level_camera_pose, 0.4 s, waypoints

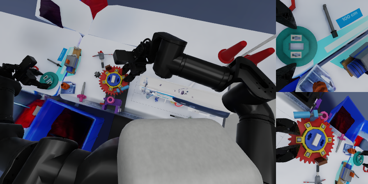R -72 679 224, -49 86 -13, -25 0 97, 27. L -593 847 256, 19 97 17, 66 0 -76, 91. Camera 863, 0 98 20, 100 0 0
R482670306451586487475500597027 L352712314519597517566500424091

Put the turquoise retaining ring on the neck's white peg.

R482669306451586488475500597027 L352712314519597517565500424056
